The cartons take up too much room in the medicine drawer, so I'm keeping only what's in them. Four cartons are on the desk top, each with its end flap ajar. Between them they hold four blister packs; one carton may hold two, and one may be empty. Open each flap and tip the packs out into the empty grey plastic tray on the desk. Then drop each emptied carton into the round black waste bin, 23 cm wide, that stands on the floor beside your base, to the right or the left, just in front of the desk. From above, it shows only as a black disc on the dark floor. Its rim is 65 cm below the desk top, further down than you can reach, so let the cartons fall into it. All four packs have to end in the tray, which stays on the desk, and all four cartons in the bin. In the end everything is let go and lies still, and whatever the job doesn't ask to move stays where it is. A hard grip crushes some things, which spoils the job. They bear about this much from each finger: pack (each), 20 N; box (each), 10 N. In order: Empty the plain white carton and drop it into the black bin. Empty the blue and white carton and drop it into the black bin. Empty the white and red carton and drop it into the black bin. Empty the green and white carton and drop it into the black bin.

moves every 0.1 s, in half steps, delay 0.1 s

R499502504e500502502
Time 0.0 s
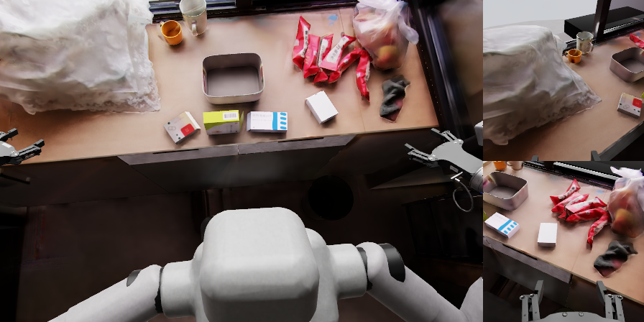C576 R608672305462559571588499547071e622680195 L372672312534560573591499458071e390649194

R495510514500500502500e502506508
R488520528501500504500e504514516
R482530542501500506500e506520523
R472536552502500508500e508524531
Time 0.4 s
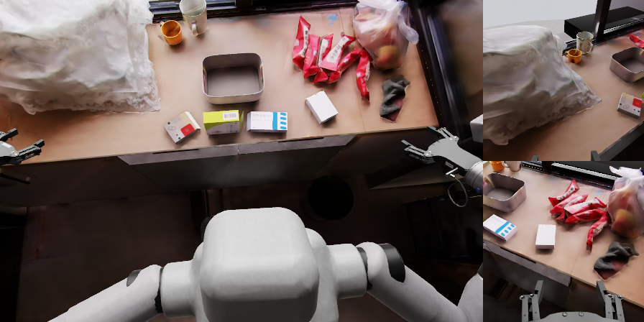C576 R607676311462558572589501546071e623683198 L372672312534560573591499458071e390649194

R463542557502500508500e509528537
R454546561500500506500e509528543
R444550564e512526548
R435550562499498502500e511524551
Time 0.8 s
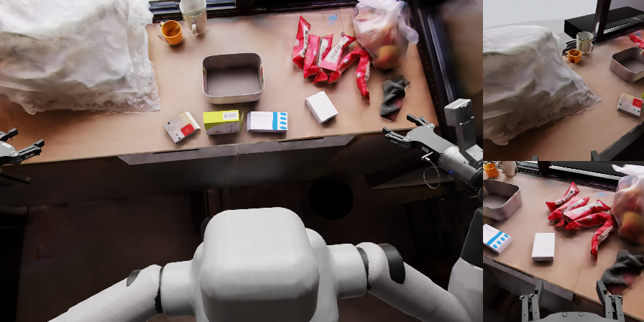C576 R599686324461556573589505544071e624688206 L372672312534560573591499458071e390649194

R428550557e509522551
R426550550496496501500e509520553
R426548543495496497500e509516553
R431546536497498495500e509512551
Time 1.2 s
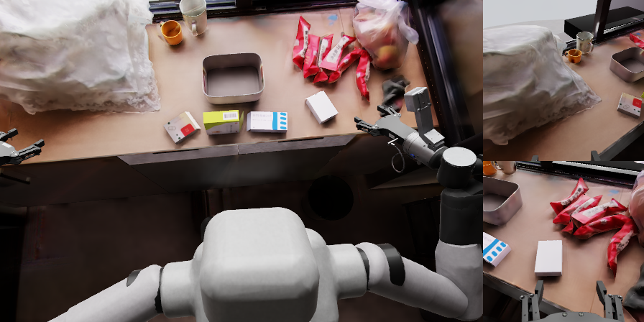C576 R584699335461559571590505544071e626692217 L372672312534560573591499458071e390649194

R435542527496498493500e507508546
R443536519496496493500e506504542
R452532512496496493500e505502538
R463526507496498493500e503500530
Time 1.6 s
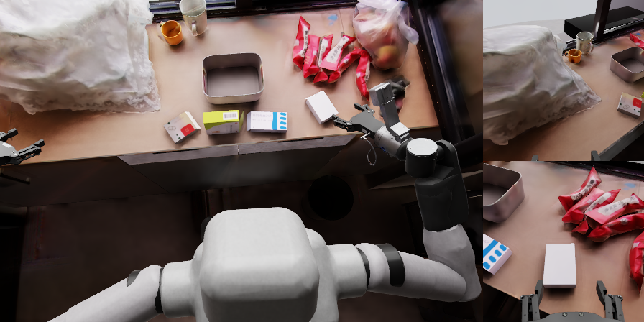C576 R574707339464563569589502545071e627693224 L372672312534560573591499458071e390649194

R472518505498498492500e504498524
R482510502e503498514
R492504500e501498506
hold
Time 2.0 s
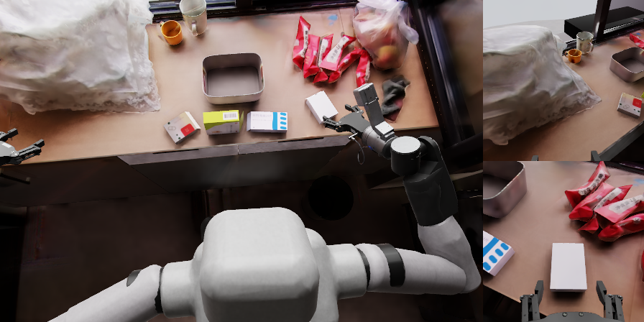C576 R571709340465564568589500545071e628693227 L372672312534560573591499458071e390649194

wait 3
R492520510
R487540522
R489550521e518466516
R491546521e521460517
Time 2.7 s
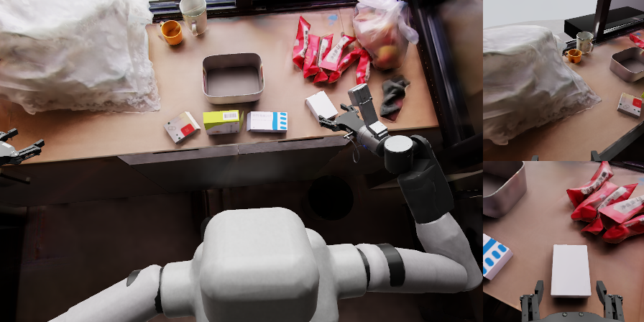C576 R569715344465563569589500545071e629690229 L372672312534560573591499458071e390649194

R495548512
R496542509
R497534511498502499495
R499530511498502499495
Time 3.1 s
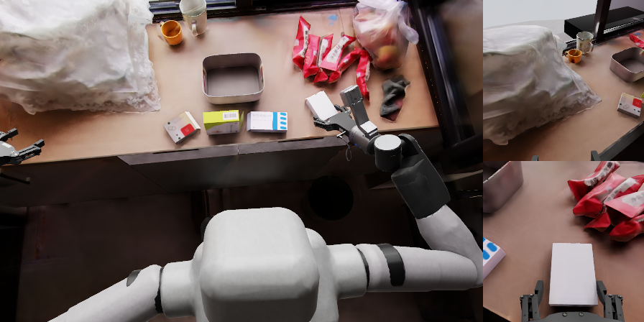C576 R568723346466565568589500545069e631687231 L372672312534560573591499458071e390649194

R498514507500500500495
R501504504500500500495
R500500502500500500495
R500500500500500500495
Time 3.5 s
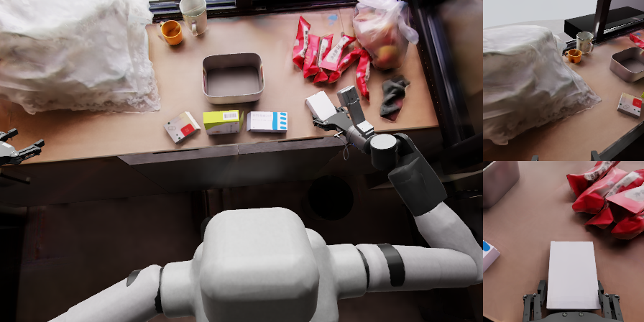C576 R567724347466565568589500545063e631687232 L372672312534560573591499458071e390649194

R500502500500500500495
R502502500500500500495
hold
hold
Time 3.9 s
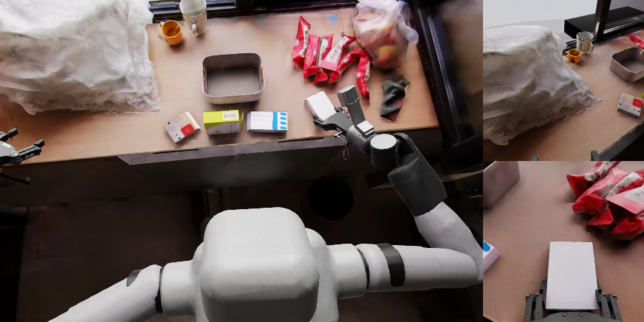C576 R567724347465564568589500545059e631686233 L372672312534560573591499458071e390649194

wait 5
R485476500502492500495
R472450497506484499508
R450418504512474497500
R434406508513466495500
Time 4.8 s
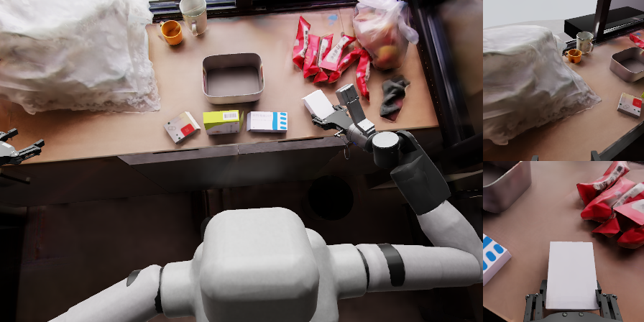C576 R560714346456563565582498557059e633682238 L372672312534560573591499458071e390649194

R415406522515462494500
R405414534517460494500
R390420544518456491500e454554621
R365420555521452493500e435560644
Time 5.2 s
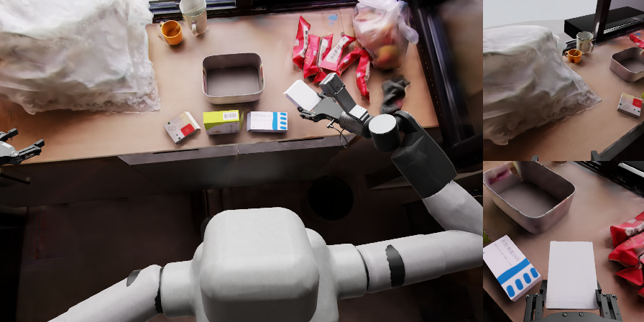C576 R546705350446562558567490574059e630678252 L372672312534560573591499458071e390649194

R350428559518450491500e422532656
R357440555515452488500
R369454552513456484500
R375464552512460483500
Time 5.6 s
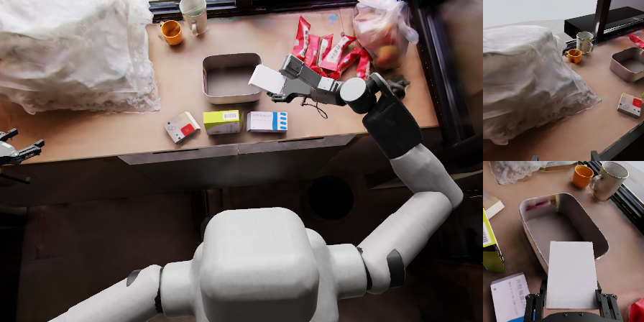C576 R519697361435563542536477590059e615681278 L372672312534560573591499458071e390649194

R372470549513460478500
R374474546512458474500
R382480540511460470500
R394486539513464468500
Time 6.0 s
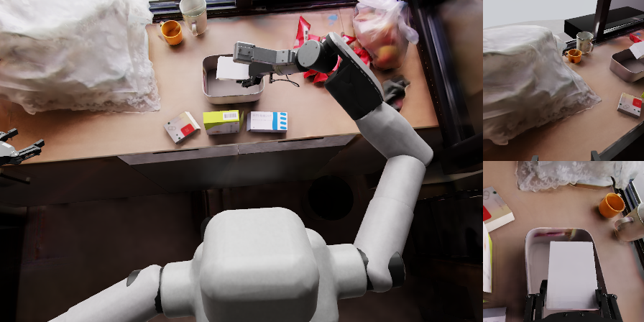C576 R495695370437573528503467594059e594670298 L372672312534560573591499458071e390649194

R416494527511472470500
R435496519510480475500
R458498513508488482500
R471498507505492486500
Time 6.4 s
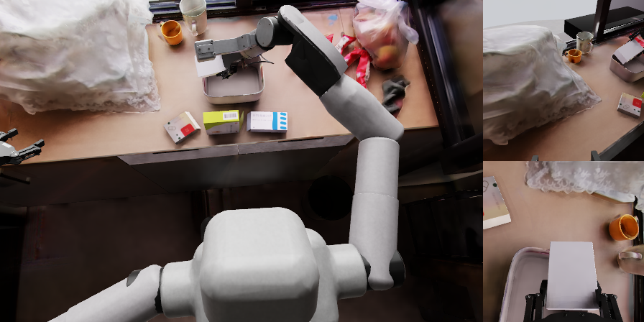C576 R482696374448582524482463591059e575659305 L372672312534560573591499458071e390649194

R484498504502494493500
R492494500e492482500
R498496500e502486500
R503494503
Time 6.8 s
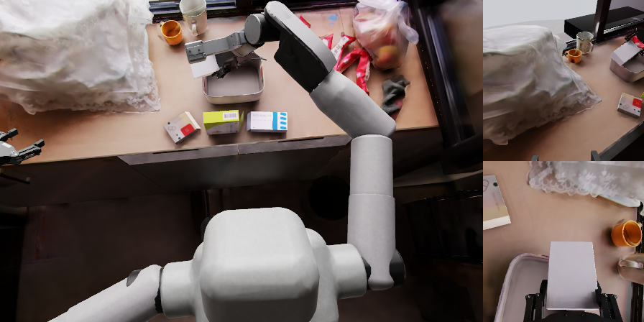C576 R480696375450584523479463590059e571656306 L372672312534560573591499458071e390649194

R500494502
R500494500
R500496500
hold
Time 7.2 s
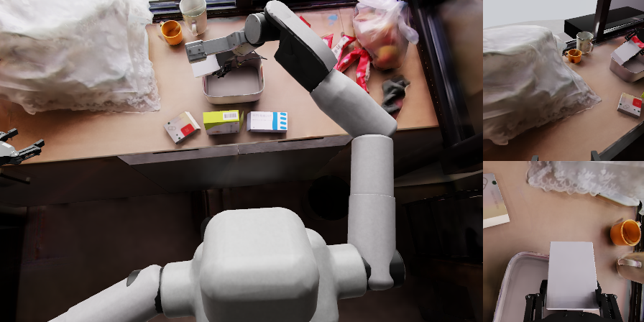C576 R480695375450583523479462590059e571656305 L372672312534560573591499458071e390649194

hold
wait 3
R508512500
R516522500
R522526498
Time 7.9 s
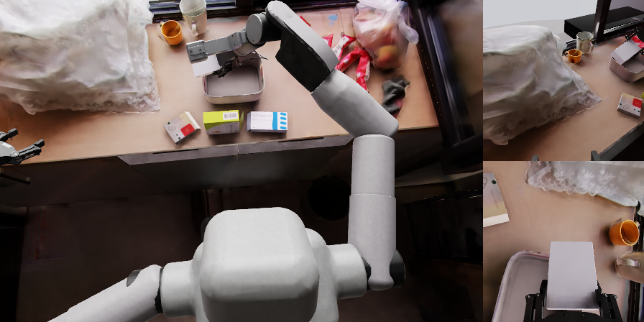C576 R482697375449583523479462590059e573656305 L372672312534560573591499458071e390649194

R522524498
R523522500
R523522500e522498497
R523526500e522496497
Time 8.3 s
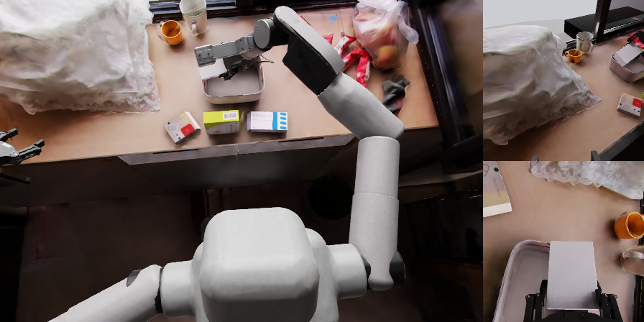C576 R486701375449583523479462590059e577658305 L372672312534560573591499458071e390649194

R526526504
R532514502
R538506503
R544496501500500494500
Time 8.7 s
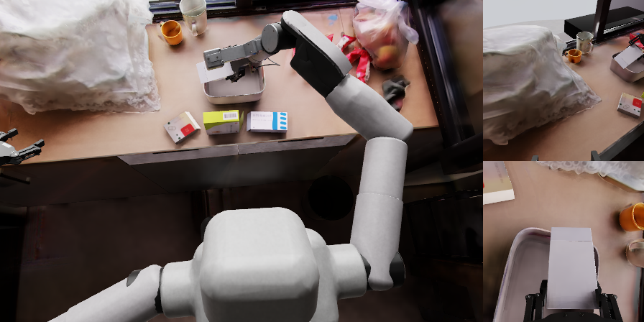C576 R493703376450583523478462590059e582657304 L372672312534560573591499458071e390649194

R543490499503500489500
R532482498509500479500
R526480496513502468500e491442498
R518476491513500464500e479430497
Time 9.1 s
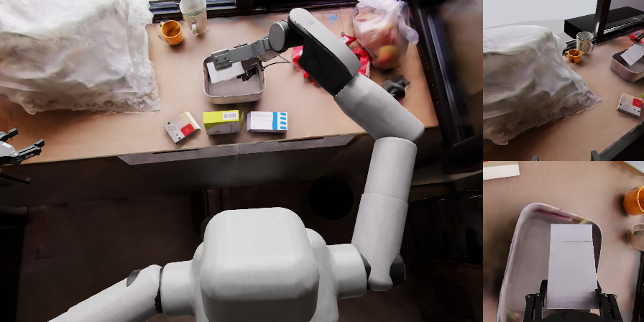C576 R499701375462588528474461588059e583652303 L372672312534560573591499458071e390649194

R520472491515498461500
R523472494517498461500
R519474493517498461500
R516476492515500463500
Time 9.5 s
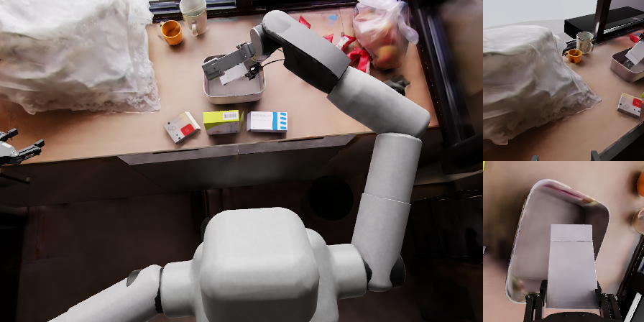C576 R505697374488592538462461584059e578640302 L372672312534560573591499458071e390649194

R515478492514500467500e461432483
R513482495510498475500e466436482
R515480502511500479500
R506490500505500488500
